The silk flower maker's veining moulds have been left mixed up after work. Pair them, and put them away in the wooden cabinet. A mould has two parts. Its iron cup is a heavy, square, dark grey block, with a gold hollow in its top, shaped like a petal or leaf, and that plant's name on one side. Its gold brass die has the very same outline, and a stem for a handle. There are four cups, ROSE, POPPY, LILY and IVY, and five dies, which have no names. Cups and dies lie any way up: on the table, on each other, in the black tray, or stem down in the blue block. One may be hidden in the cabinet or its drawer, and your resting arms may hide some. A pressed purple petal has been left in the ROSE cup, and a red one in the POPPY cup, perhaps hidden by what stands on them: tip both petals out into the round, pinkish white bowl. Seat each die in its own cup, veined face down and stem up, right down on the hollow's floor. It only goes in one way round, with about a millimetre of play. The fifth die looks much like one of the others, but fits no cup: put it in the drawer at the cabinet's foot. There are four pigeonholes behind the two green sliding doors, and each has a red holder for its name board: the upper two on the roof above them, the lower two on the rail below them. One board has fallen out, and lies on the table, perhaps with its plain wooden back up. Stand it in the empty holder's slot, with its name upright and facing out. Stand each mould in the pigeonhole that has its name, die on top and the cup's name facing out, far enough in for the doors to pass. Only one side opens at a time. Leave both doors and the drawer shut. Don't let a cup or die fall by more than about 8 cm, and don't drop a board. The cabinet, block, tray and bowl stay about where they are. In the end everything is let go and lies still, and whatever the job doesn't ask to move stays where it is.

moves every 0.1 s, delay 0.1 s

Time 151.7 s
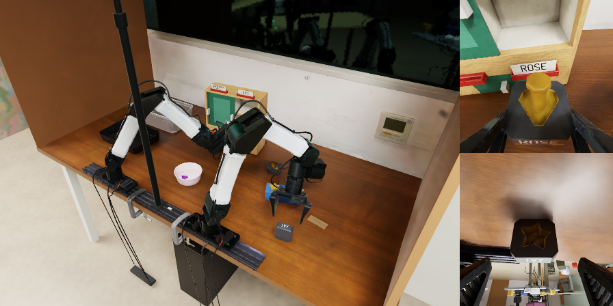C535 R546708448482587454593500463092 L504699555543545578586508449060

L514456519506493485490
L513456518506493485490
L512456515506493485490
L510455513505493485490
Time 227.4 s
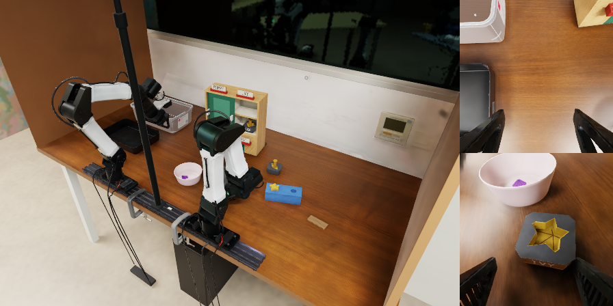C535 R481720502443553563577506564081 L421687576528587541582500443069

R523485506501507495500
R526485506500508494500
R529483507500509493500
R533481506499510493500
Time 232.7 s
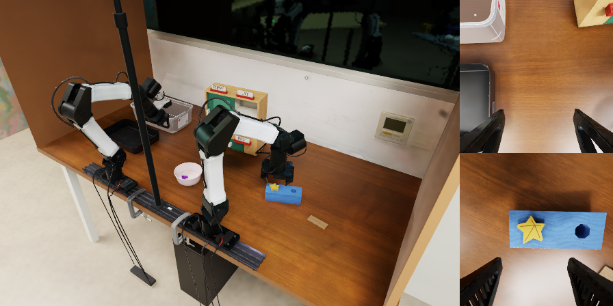C535 R542702490506597525598499480070 L421687576528587541582500443069

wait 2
R499509503
R498516505500501500500
R494518503499501502500
R488525499497501506500
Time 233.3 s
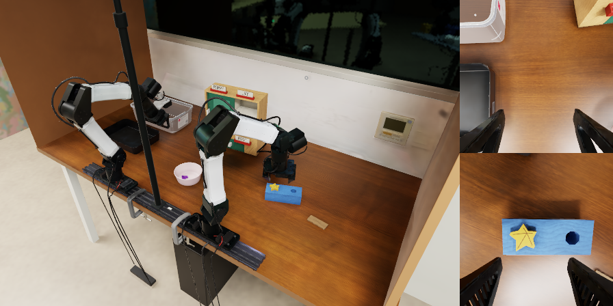C535 R545701492511595528598495480070 L421687576528587541582500443069

R488529497496501506500
R487531497495501507500
R485530495495500507500
R487528495495500507500
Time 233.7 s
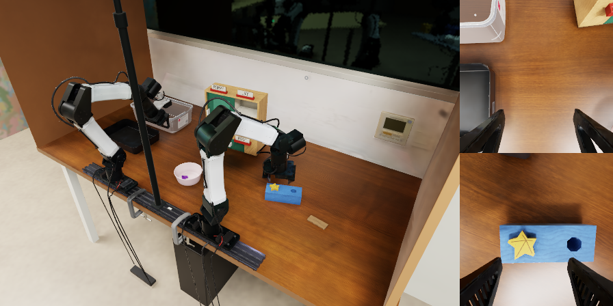C535 R545704494511595529598495479070 L421687576528587541582500443069

R488527495495500506500
R487528495495500507500
R486529494495500507500
R487528494495500507500
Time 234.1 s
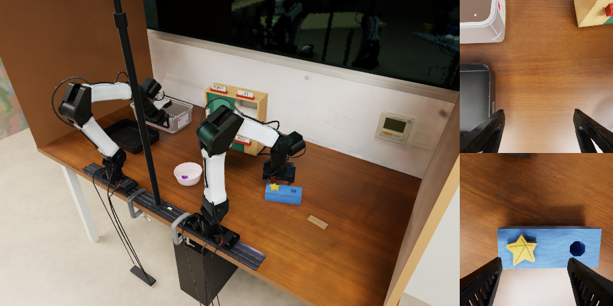C535 R545706495511595529598495479070 L421687576528587541582500443069

R486525494495500506500
R486523493495499506500
R486521492495499506500
R487520492495500506500
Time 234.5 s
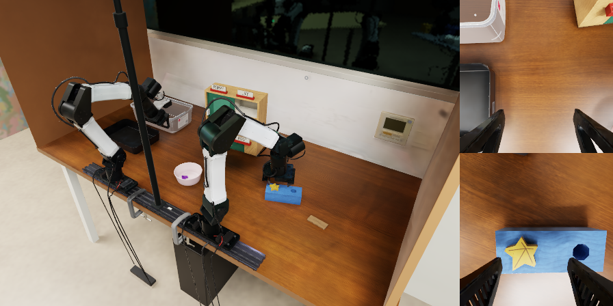C535 R545708495511595529598495478070 L421687576528587541582500443069

R487520492495500506500
R487520492495500506500
R489516494496499505500
R494509497498500503500
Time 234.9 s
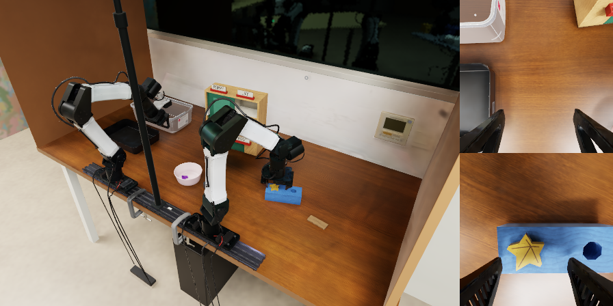C535 R543711494508596526598498479070 L421687576528587541582500443069

R497503499
R498502499
hold
hold
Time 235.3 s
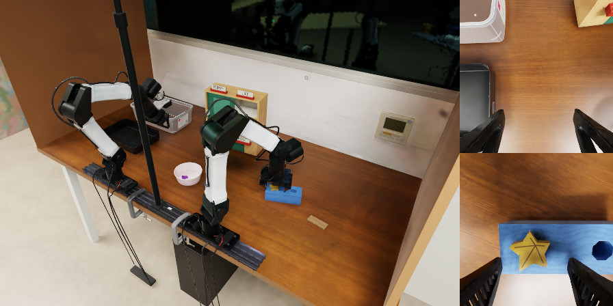C535 R542713493506597525598500479070 L421687576528587541582500443069

hold
hold
R500500500500500500460 L502500500500500497500
R500500500500500500460 L505500499500499494500
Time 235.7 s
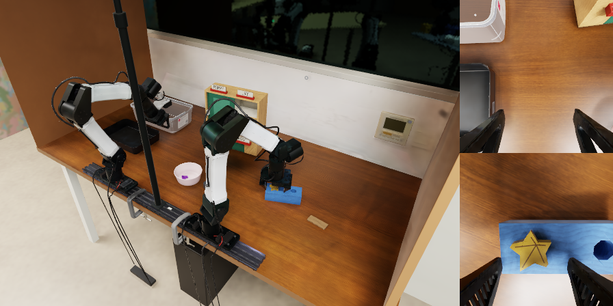C535 R542713493506597525598500479059 L421687576528587541582500443069

R500500500500500500460 L510499499500497489500
R500500500500500500470 L514499498500496484500
R500500500500500500473 L519500495498496480500
R500500500500500500474 L522501494496496477500
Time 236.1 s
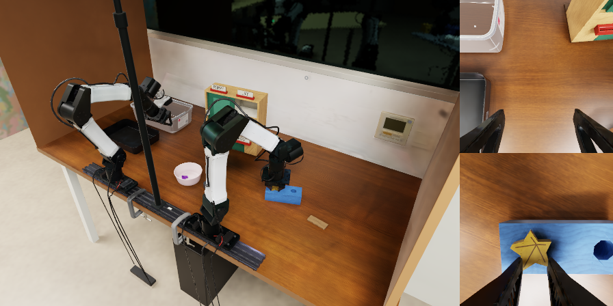C535 R542713493506597525598500479027 L425684578537581545583493445069

R500500500500500500474 L524500494495497475500
L525498493493498474500
R505490504 L524496491492499473495
R510480508 L524494490492500473495
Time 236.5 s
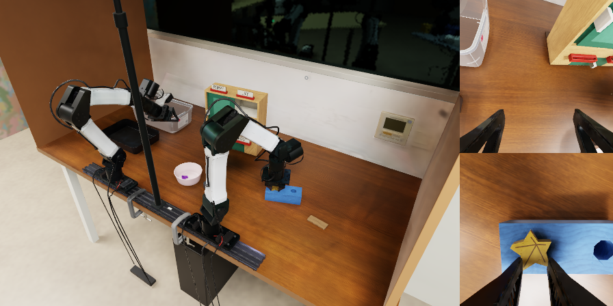C535 R542713493506597525598500479027 L433682580555569548581471448068

R511467509 L524493489491502473500
R513456510502500496490 L523492488491504474500
R513451510504500495490 L522492486490506474500
R514447509506501494490 L521493484489507475500
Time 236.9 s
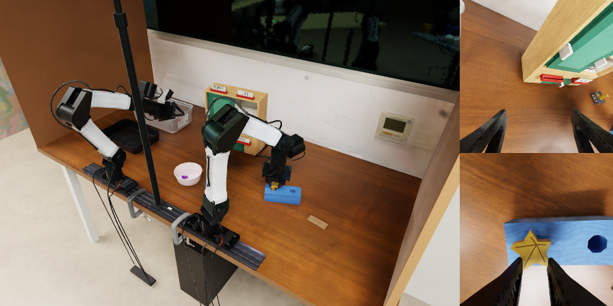C535 R541708493500598521598504478027 L441676580573550546568449448065

R513451510512507495490 L519493482488509476495
R511457512518512496490 L518494480487511477495
R504461514522515501490 L516496479486513479500
R500463514524517504490 L514497477486514481500
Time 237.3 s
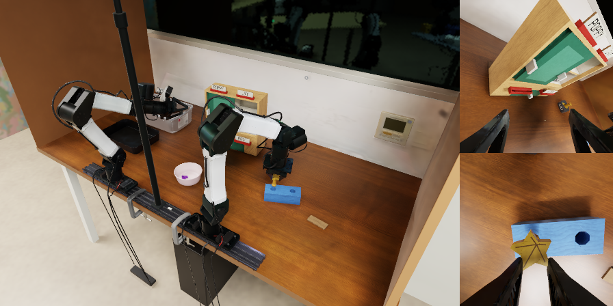C535 R542698494503596529595506471027 L449667578589526538544429446061

R492466516524517508490 L511499477487514484500
R486469518524516511490 L509500477488514486500
R480470521523515514490 L506502478489514489500
R477469523523514515490 L505503479489514491500
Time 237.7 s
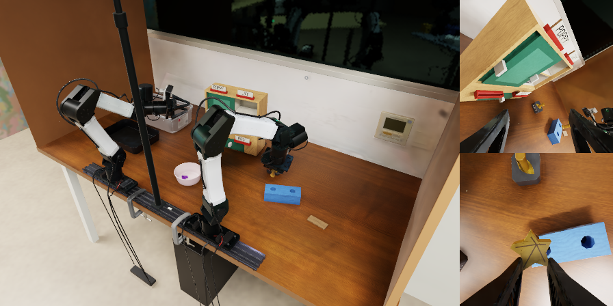C535 R540693498501590544589519459027 L453662574595512527525420446061

R474467525523513517490 L503504479491513492500
R472467527523512518490 L502504479491513493500
R468467530522510520490 L501506480492512495500
R464466531521509522490 L501507481492512495500
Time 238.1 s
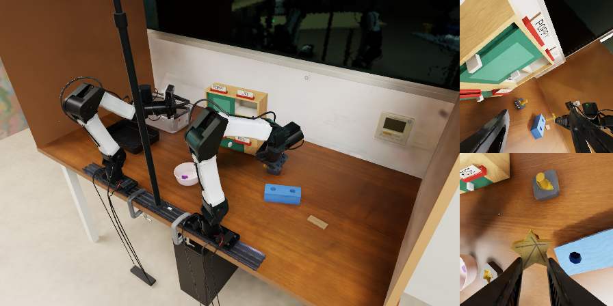C535 R533688504495580559578540452027 L454659570599502516510416447061

R462466531519507524490 L500507482493512496500
R460465531518506525490 L500509482492512497500
R471471522514504519490 L499510485494509499500
R470472520512503520490 L498509486494509499500
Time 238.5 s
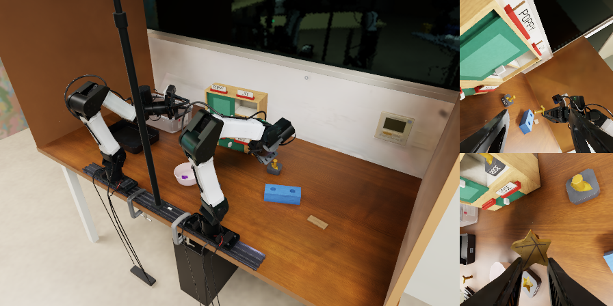C535 R523682513484569571563562454027 L455657567600495506499414449061

R468471522512502521490 L498508485495510499500
R471473519511501517490 L498509487495508500500
R469471519510500519490 L498510487495509500500
R466470521509500521490 L498508486496509499500
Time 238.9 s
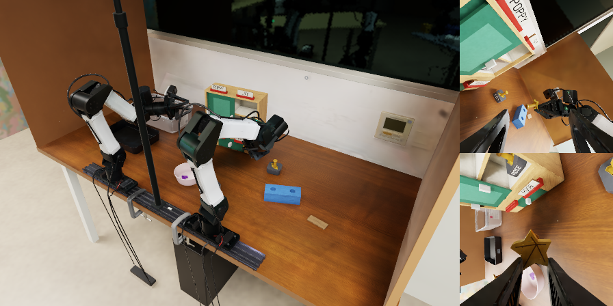C535 R515679520475560576549576457027 L456656564600492499492414450061

R470473518508499518490 L498511488496508500500
R467473517507498521490 L498511487495509501500
R466471519507497522490 L498510487496510501500
R470473516506497519490 L498510488496508501500
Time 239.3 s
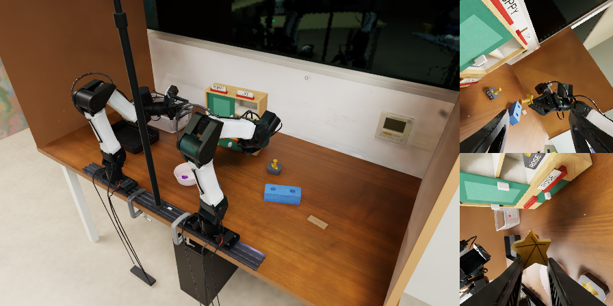C535 R507675527465550579535585462027 L456656562599489492486414451061

R468475515503496522490 L498509490496508501500
R466476518502495523490 L499508492497508501500
R470479514502495520490 L499508493497507501500
R469481514499494522490 L499506495498504501500
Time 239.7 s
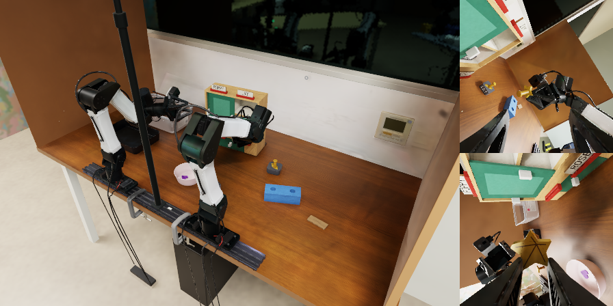C535 R498669534455539580521592467027 L456657560598488485482413454061

R468481517498492524490 L498503496499503501500
R473482514498493519490 L498503497
R472480514496491521490 L498503497
R472473517498491520490 L499503498
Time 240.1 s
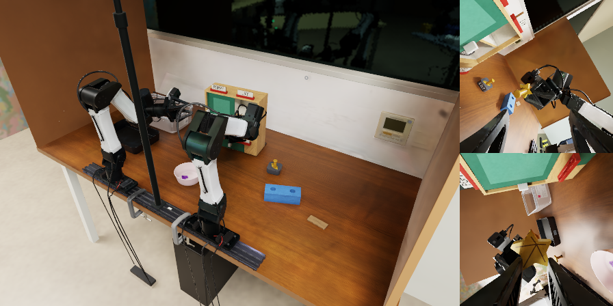C535 R489668540443532576503593464027 L456657560598488483482412456061

R476472515500491516490 L499502498
R479469513499491515490 L499502499
R482467513500491513490
R482467514501491512490
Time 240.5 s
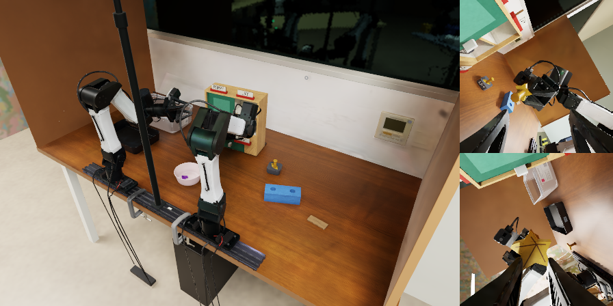C535 R481666544434526570490590458027 L456657559598488482481412456061

R485470511502492510490
R488472509502493508490
R490473507502493507490
R491473507503494506490
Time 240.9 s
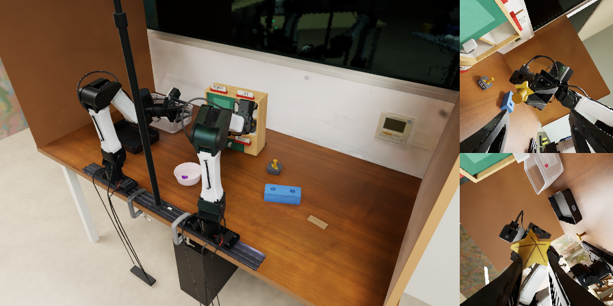C535 R477664548427521566482587453027 L456658559598488482481412456061

R491473507504494505490
R493475505504495503490
R493475505504494503490
R493474506505494503490
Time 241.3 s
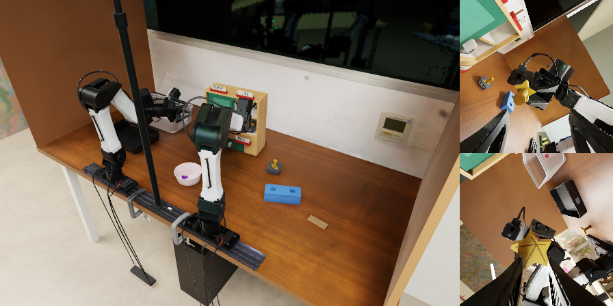C535 R474662549424518563479584450027 L456658559598488482481412456061

R494475506505494503490
R495477504505495502490
R497478502506496501490
R498478502507497500490
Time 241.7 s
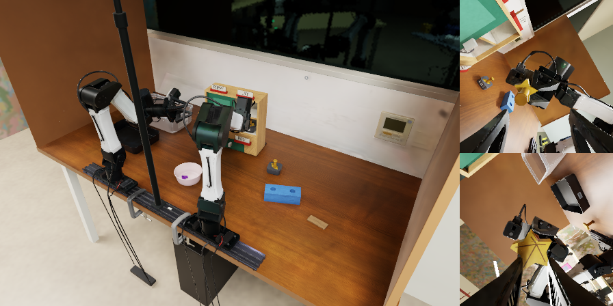C535 R473662550422516561477582448027 L456658559598488482482412456061

R499479502507497499490
R499480501506497499490
R499483501505497499490
R499489500504498499490
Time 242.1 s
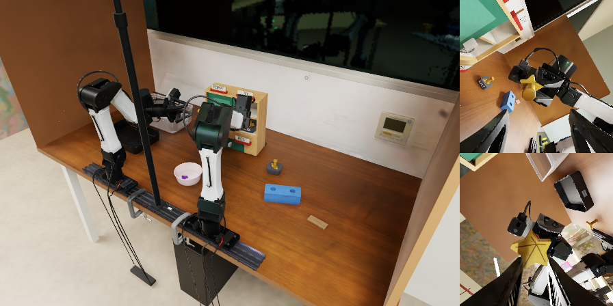C535 R473658551421514560478584451027 L456658559598488482482412456061

R499494499503499499490
R500497500
R500498500
R500498500
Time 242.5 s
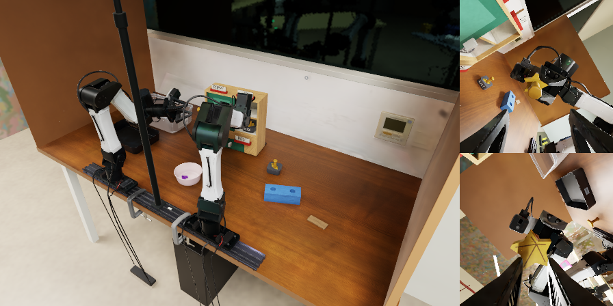C535 R473657551420513559478585451027 L456658559598488482482412456061

R500498500
R500498500
hold
hold
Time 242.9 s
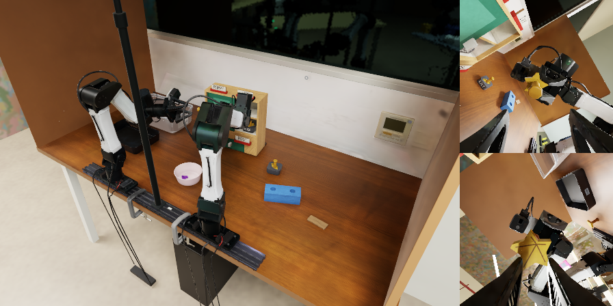C535 R473657551420513559479585452027 L456658559598488482482412456061

L510500499501500499500
L517499498503501498500
L517498499503501498500
L518492500505500497500
L519487501506499497500
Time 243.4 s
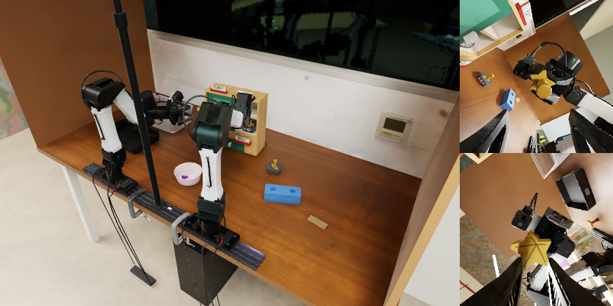C535 R473657551420513559479585452027 L459661558598489481482411458061

L519487500506499497500
L515489502505498497500
L513490502504498497500
L514491502503499498500
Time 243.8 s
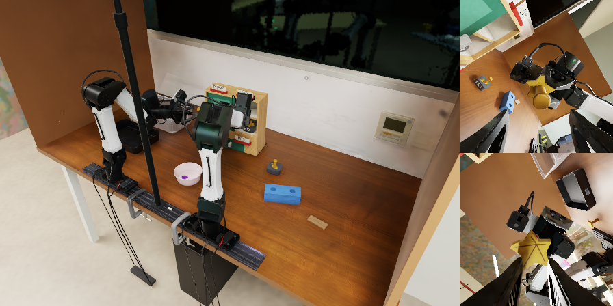C535 R473657551420513559479585452027 L462659557597489480481412456061

L515490501503499498500
L515490501504499498500
L513490501504499498500
L510491502504499498500
